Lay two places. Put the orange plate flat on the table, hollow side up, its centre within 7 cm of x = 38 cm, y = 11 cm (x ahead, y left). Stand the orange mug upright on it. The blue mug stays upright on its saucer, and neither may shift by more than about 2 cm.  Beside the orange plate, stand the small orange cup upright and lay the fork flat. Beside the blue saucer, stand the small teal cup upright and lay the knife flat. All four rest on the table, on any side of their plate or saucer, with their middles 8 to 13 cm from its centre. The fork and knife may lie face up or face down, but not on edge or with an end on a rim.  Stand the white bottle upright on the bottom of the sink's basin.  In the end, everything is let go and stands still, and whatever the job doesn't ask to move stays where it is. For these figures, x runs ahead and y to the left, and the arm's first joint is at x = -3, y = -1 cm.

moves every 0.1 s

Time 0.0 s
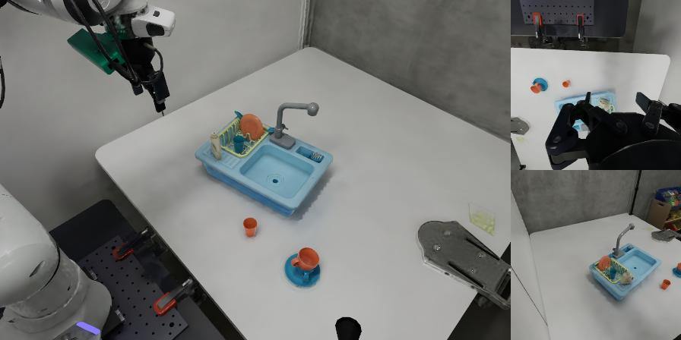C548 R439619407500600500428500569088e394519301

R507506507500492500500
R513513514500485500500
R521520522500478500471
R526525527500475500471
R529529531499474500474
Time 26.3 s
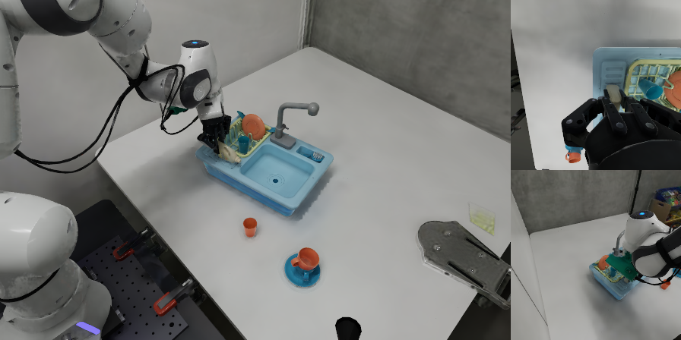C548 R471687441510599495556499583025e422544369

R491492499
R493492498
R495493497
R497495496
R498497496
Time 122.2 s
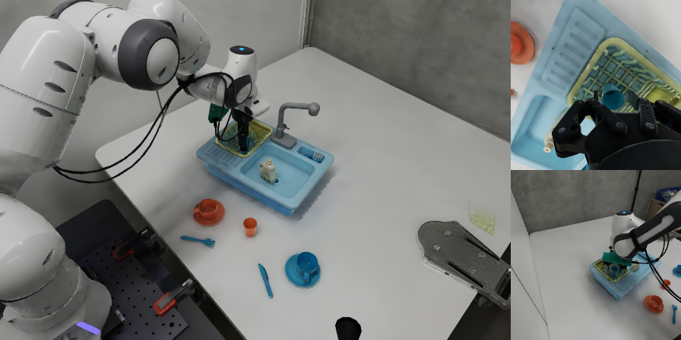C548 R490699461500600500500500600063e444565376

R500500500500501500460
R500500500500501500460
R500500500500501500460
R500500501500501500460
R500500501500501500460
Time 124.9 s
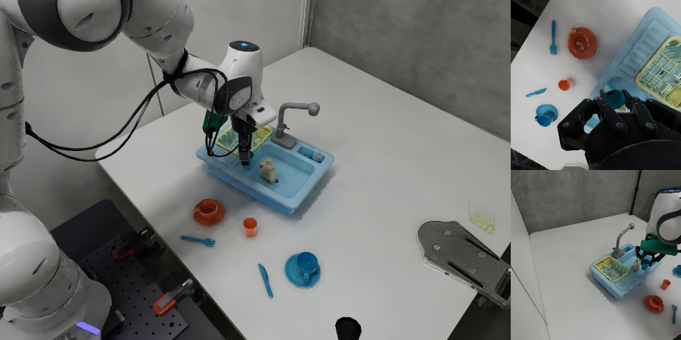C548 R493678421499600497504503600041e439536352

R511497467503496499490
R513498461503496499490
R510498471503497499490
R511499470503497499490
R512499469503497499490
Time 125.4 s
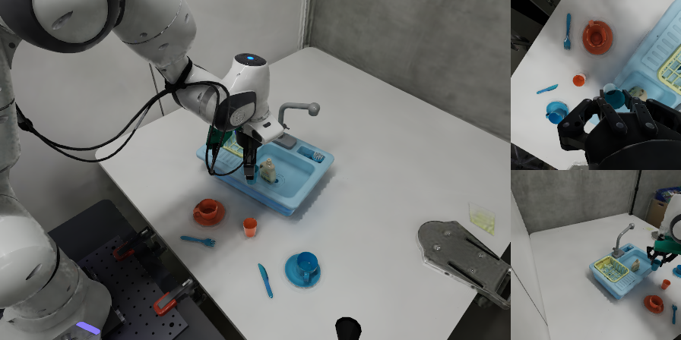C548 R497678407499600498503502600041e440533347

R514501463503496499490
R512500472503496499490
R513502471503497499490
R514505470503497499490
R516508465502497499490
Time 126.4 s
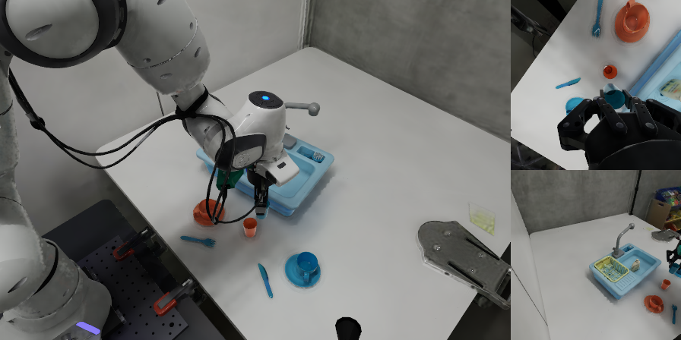C548 R505685381498600498503502600041e445532340

R519539475502497499490
R519544480502496499490
R515535490502496498490
R514534495502496499490
R515531499502497499490
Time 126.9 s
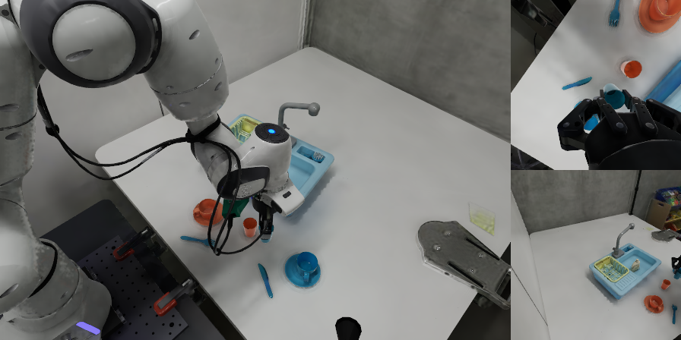C548 R508697371498600498503502600041e453538341

R516529500503497499490
R516528500503497498490
R515526501503497498490
R513520504503497499490
R512517507503496499490
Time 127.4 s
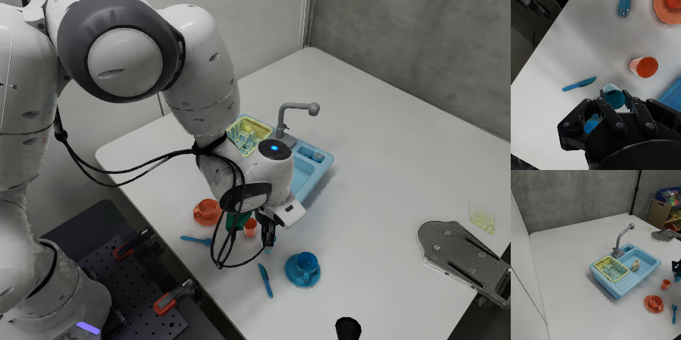C548 R509704368498600498503502600041e458542342

R511515509503496499490
R511515509503497498490
R510516509503497498490
R510516508503497499490
R510516508502497499490
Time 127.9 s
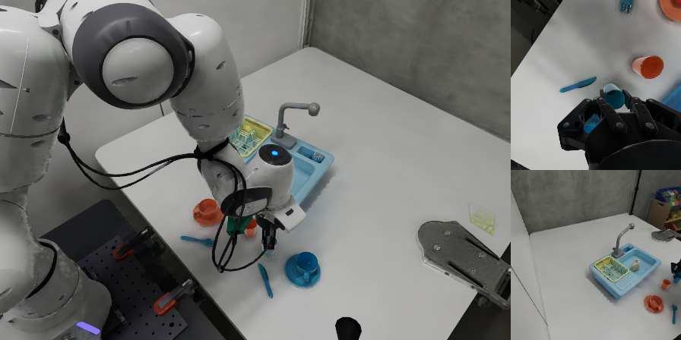C548 R510707368498600498503502600041e460545343

R510513508503497499490
R510511509503497499490
R510508508503497499490
R510507508503497498490
R509506509503497498490
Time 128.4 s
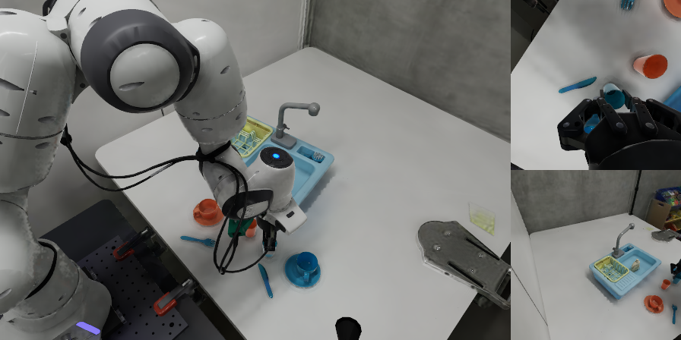C548 R511709368499600498502502600041e461547344

R508506509503497499490
R507506507502498499490
R505504504
R503503502
hold
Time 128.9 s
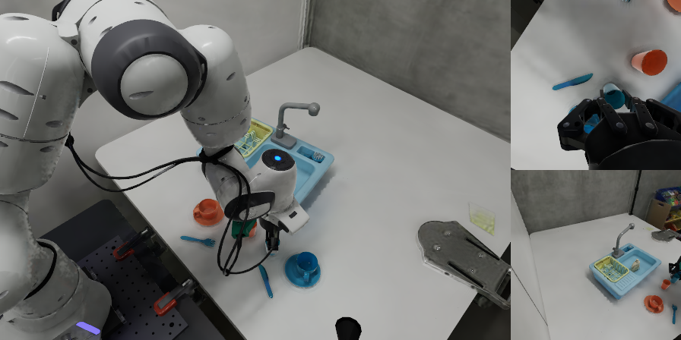C548 R513711370500600500500500600041e463548343

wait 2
R499498500
R499498499
R499498499
R499498499
R499498499
R499498499
R499498499
R499498499500500500518
R499498499500500500518
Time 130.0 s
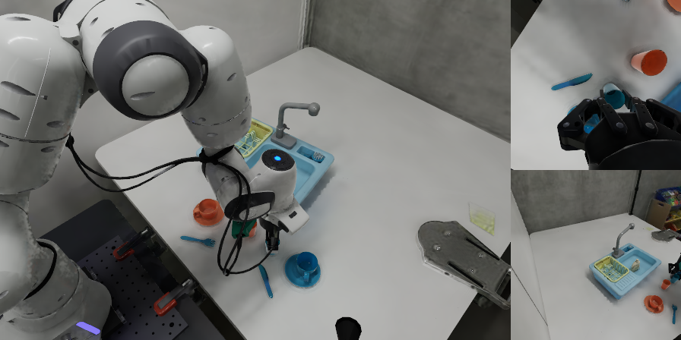C548 R513711370500600500500500600044e463549344

R499498499500500500518
R499498499500500500511
R499498499
hold
hold
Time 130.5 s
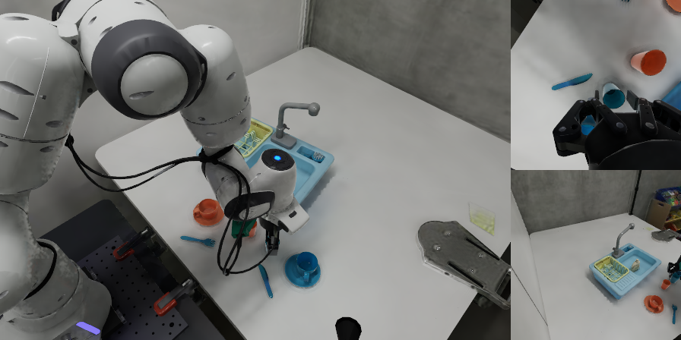C548 R513710370500600500500500600059e463548343

hold
hold
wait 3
R498481503
R496462505
R485456514500497500500
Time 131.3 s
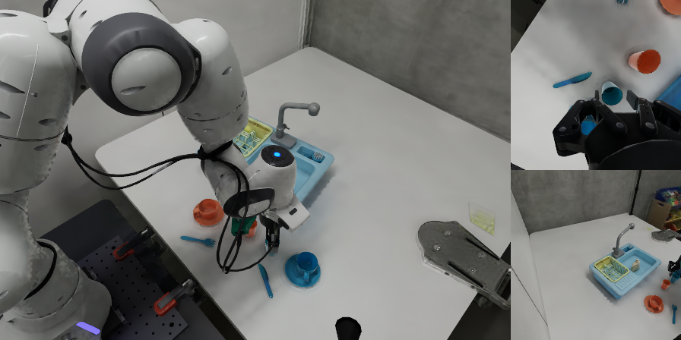C548 R513706371501600501500499600059e461546343

R476458520499495501500
R470467522498494501500
R475480515498496501500
R478490512498496501500
R482496509498495501500
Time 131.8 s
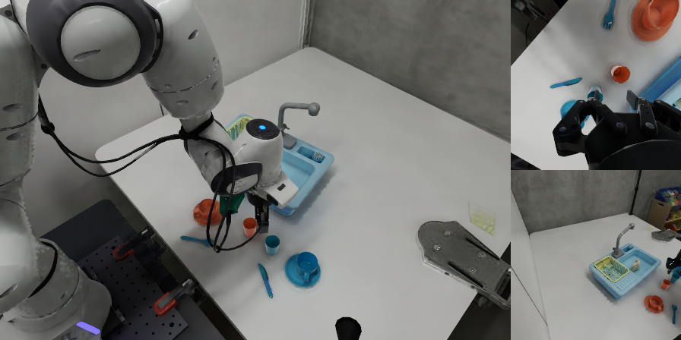C548 R504696379501600502493498600059e452537342

R485499509498495501500
R486500509498494501500
R488499509498495500500
R490499509498495500500
R491498508498496500500
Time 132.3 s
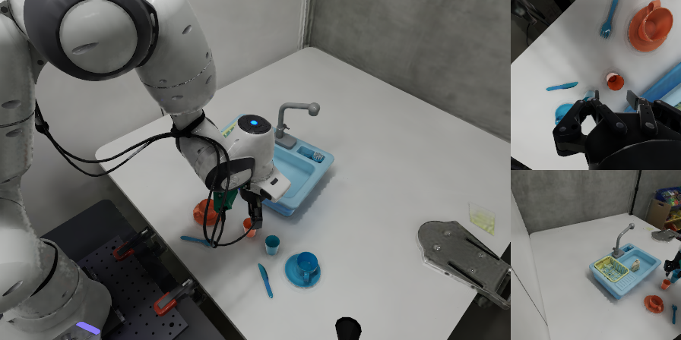C548 R500696382500600501487499599059e450537343

R492498508499496500500
R492499507499496500500
R493499506499497500500
R495499504
R497499503
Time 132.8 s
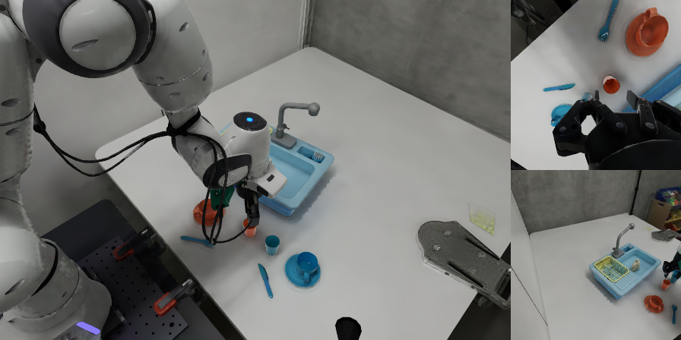C548 R498696384500600501484499599059e449537344

R499499502
R499499502
R499499502
hold
hold
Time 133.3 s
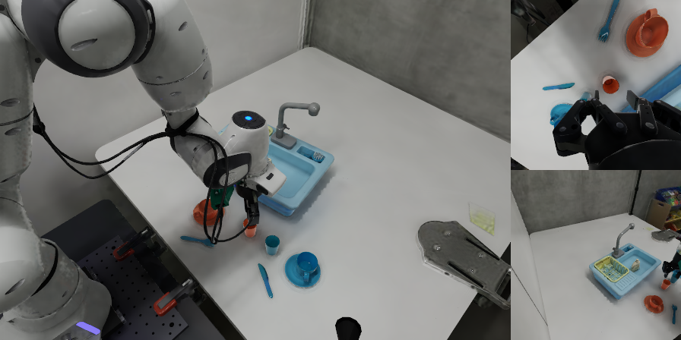C548 R498696384500600500482500598059e449536344

hold
hold
hold
hold
hold
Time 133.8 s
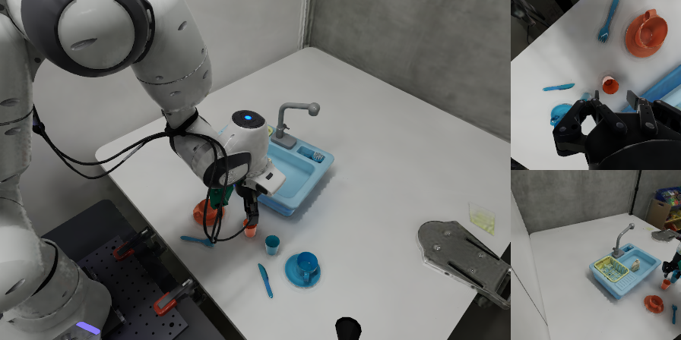C548 R497696384500600500483500599059e449537344

hold
R500513501
R499523501
R499530502
R500531503
R503531505
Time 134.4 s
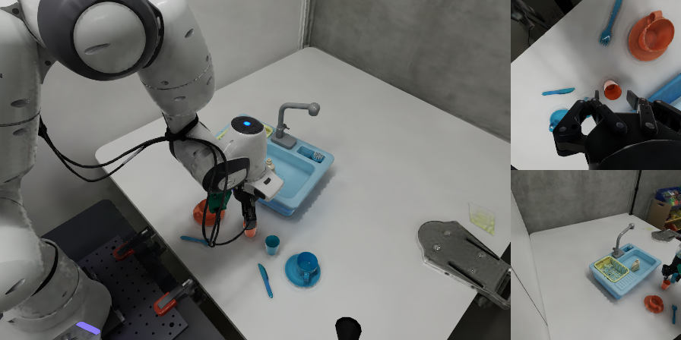C548 R495700383499600499483501598059e451539346

R505528506
R506526506
R506523506
R506521506
R506520505
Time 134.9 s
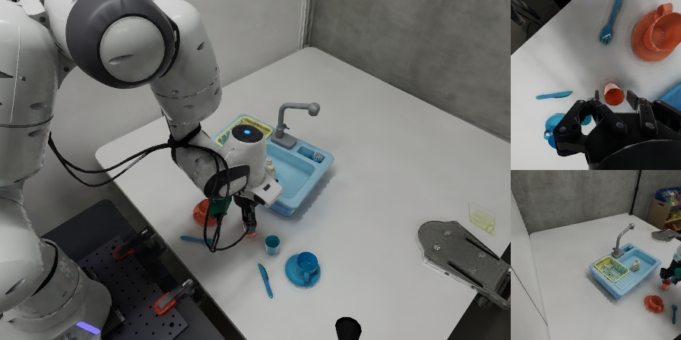C548 R495706383499600499483501598059e454543349

R505520505
R505520505
R505517505
R505514504
R505511504
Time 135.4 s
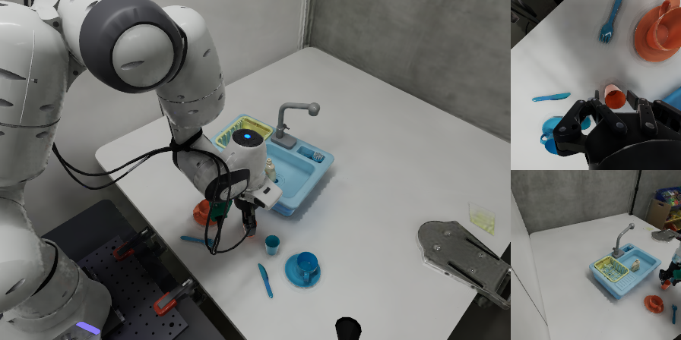C548 R495709384499600499483501598059e455546350

R505509504
R505509504
R505509504
R504508503
R502507502
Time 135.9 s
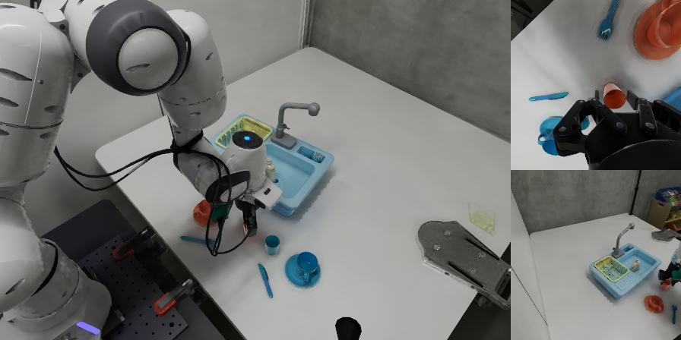C548 R496711384500600500483500598059e456547351

R501504501
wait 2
R500498500
R500498499
R500498499
R500498499
R499498499
R499498499
R499498499
R499498499
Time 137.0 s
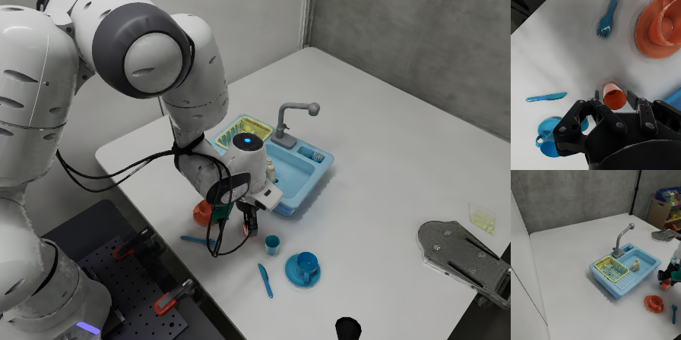C548 R497712385500600500483500599059e457548352

R499498499500500500460
R499498499500500500460
R499498500500500500460
R499498499500500500460
R499498499500500500460
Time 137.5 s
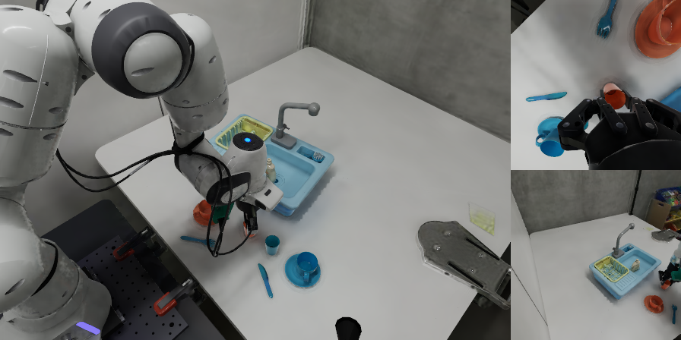C548 R497712385500600500483500599041e457548352

R499499499499500500460
R499499499499500500460
hold
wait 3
R496483501
R492466503
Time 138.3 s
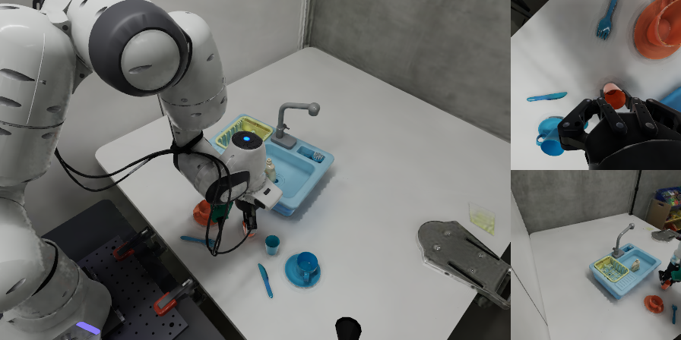C548 R496710385500600500483500598041e456547351

R481462509
R473464513
R474476510
R481496505
R490511501
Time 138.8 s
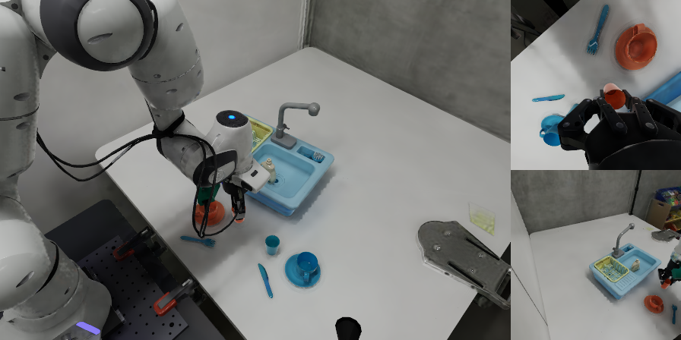C548 R488701390500600500482500598041e447539350

R497520499
R501523501
R503523503
R504522505
R506521506
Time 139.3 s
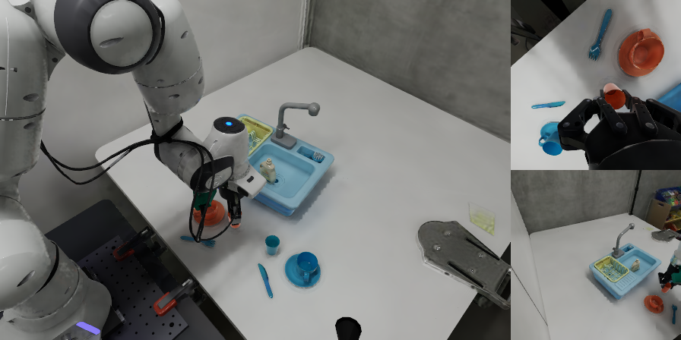C548 R486705388499600498482502598041e449541352

R507520507
R507519507
R507519507
R507516507
R507513507
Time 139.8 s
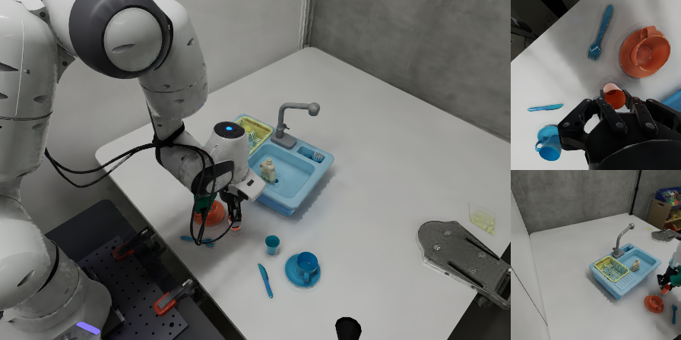C548 R486708388499600498482502598041e450544354

R507511507
R507510506
R505509505
R503507503
R502504502
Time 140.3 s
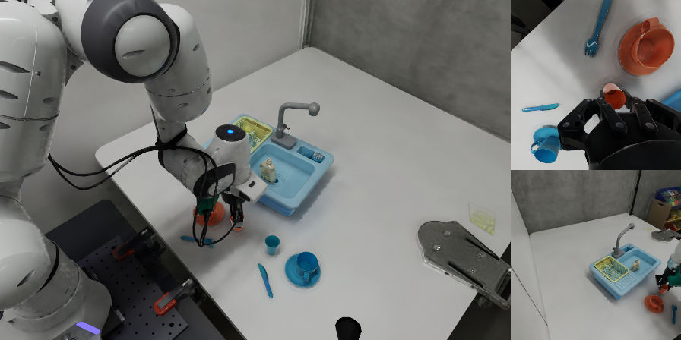C548 R487711390500600499483501598041e452546355

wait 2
R499497500
R499497499
R499497499
R499497499
R499497499
R499497499
R499498499
R499497499
R499498499501500500518
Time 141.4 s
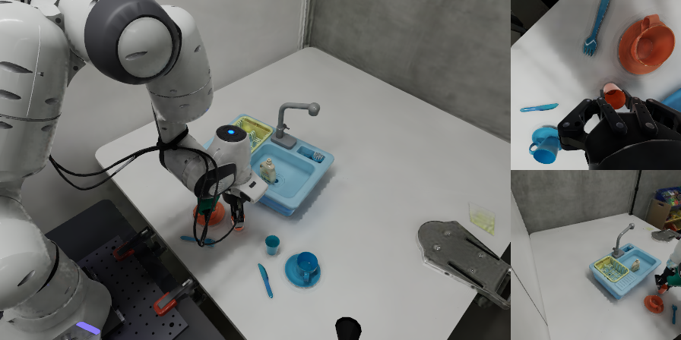C548 R488711390500600499483501599041e452547356

R498498499501500500518
R498499498501499500518
R498499499500499501511
hold
hold
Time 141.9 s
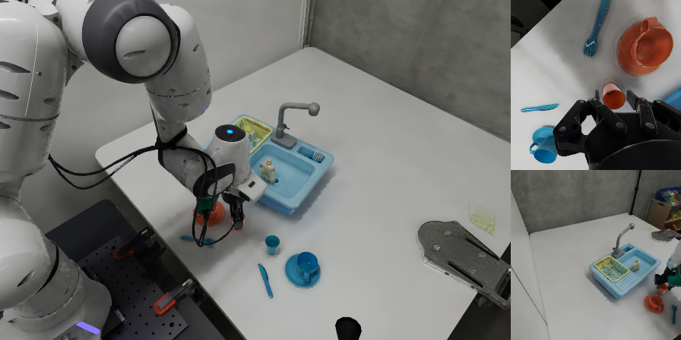C548 R487711390500600500483500599059e452547355

hold
hold
hold
hold
hold
hold
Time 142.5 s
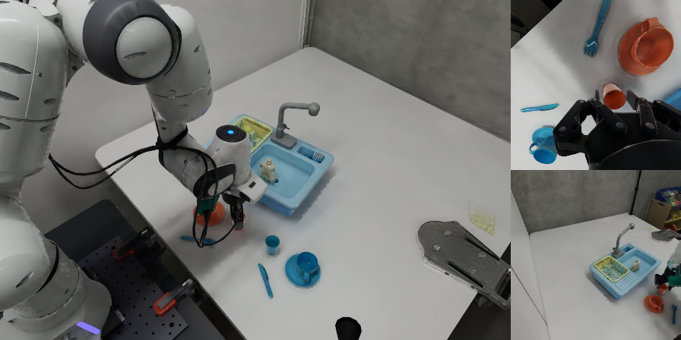C548 R487711390500600500483500598059e452546354

R501478501
R502456502
R505436504500500499530
R506424504500500499530
R499420498500500499527
